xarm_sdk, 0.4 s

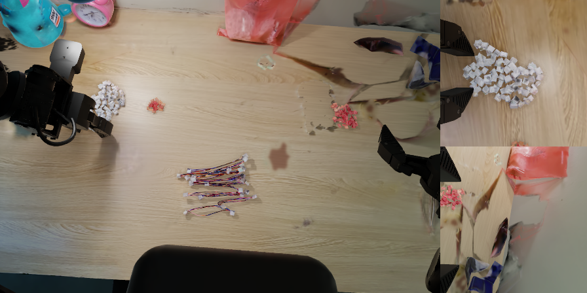R 371 -349 137, 78 21 -60, 24 -97 -2, 108. L 335 278 15, -1 0 -100, -15 -99 0, 47. Camera 150 13 868, 19 -2 -98, 7 -100 3
right.set_servo_cartesian([371.1, -349.5, 136.8, -178.1, -53.5, 12.4])
right.set_gripper_position(850)
left.set_servo_cartesian([335.3, 278.0, 15.0, -179.9, 0.3, -8.5])
left.set_gripper_position(370)

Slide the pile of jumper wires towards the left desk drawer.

left.set_servo_cartesian([325.4, 278.8, 27.7, -180.0, 0.3, -8.6])
left.set_gripper_position(364)
